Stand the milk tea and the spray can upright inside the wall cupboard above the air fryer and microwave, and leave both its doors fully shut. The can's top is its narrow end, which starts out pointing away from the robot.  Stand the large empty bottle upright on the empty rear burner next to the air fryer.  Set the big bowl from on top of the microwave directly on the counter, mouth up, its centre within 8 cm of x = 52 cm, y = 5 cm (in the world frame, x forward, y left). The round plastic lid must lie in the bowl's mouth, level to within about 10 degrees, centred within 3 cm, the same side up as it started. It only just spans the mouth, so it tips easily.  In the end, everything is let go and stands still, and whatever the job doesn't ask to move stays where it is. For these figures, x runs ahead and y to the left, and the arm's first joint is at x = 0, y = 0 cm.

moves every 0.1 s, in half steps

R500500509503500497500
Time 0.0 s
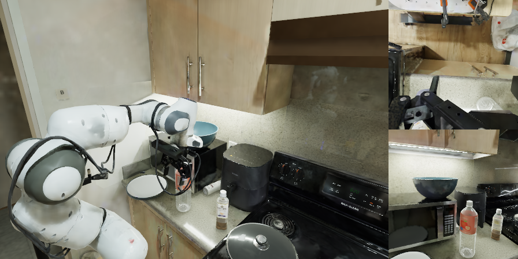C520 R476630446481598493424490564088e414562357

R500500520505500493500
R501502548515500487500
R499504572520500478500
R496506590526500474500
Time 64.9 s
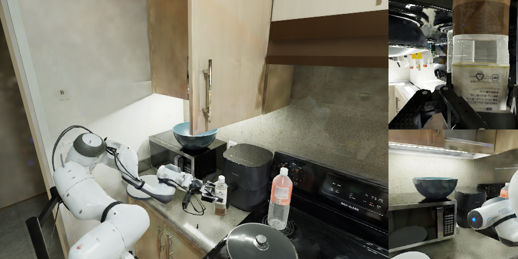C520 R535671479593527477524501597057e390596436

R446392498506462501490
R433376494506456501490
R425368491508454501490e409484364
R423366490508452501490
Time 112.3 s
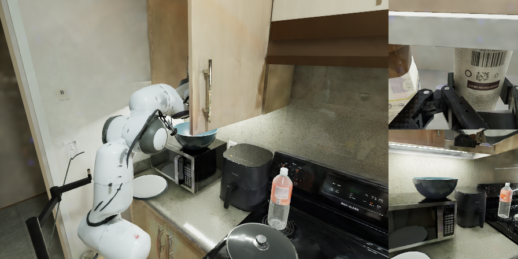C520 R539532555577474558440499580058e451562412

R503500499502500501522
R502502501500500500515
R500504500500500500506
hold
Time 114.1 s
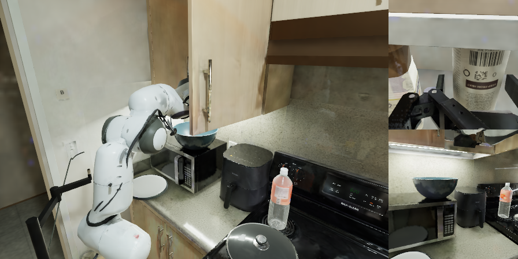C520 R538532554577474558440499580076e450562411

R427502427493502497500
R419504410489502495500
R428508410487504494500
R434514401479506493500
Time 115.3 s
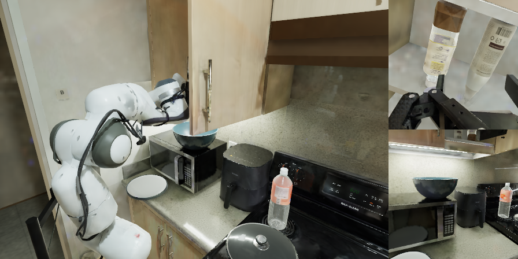C520 R517535522579482558448530580076e431555376

R460526393459508489500
R460528391459508489500
R461526395460508487500
R459526395460508487500
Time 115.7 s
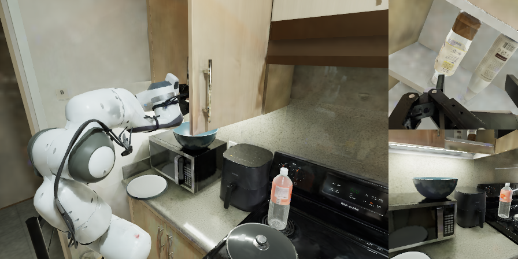C520 R513538509581487557454547575076e425558364

R457526394460508487500
R457524398462506488500
R455522397460506487500
R454520395460506487500
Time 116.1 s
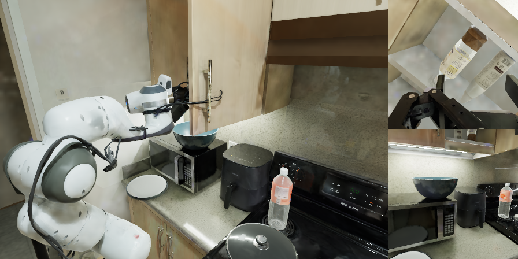C520 R509540496583493555461563567076e419562353

R458520401462506488500
R455516397465506491500
R456514396464508493500
R459510404467508494500
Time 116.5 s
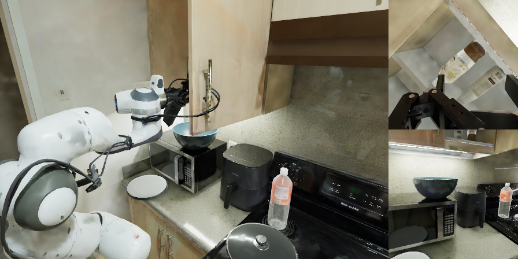C520 R504542483585499553465575557076e413569342

R455504404470506498500
R449502403471506502500
R452502416474504504500
R448496414474502508500
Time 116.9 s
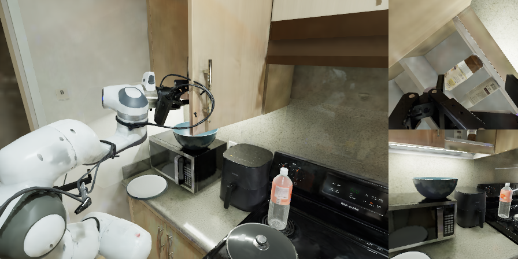C520 R499542470587507549466581548076e412576332

R446492413475502511500
R450492424477500512500
R446482424480500515500
R444474423482500521500
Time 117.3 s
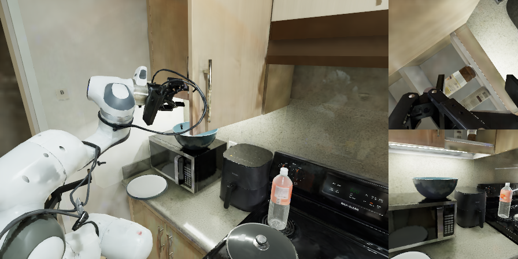C520 R493542459587518546461582541076e413583325

R450470434485500520500
R445460437487500525500
R442456438488500532500
R447456446491500531500
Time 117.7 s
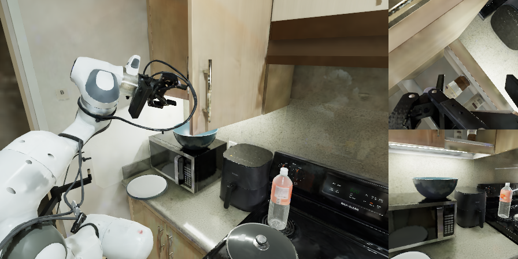C520 R487539448585532542451578539076e414585322

R445450445492500534500
R446448444494500539500
R454454460494498533500
R460454461498496534500
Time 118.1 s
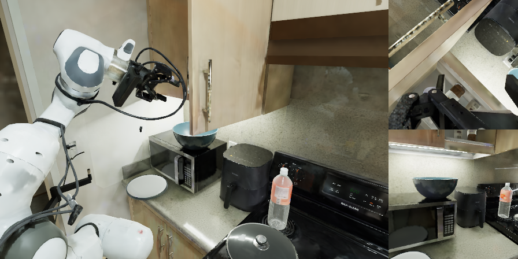C520 R480534437579547540439568540076e414584323

R466456457501496538500
R478462451506496542500
R489462445512494542500
R507470444517494540487
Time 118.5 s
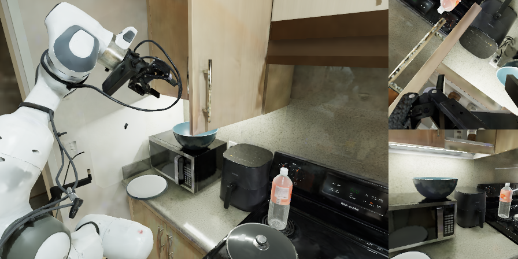C520 R478532429568560542427553543075e416582324

R520478445523494538487
R533492449529494534480
R542502449536494533489e527532464
R551514453542494529480e526550450
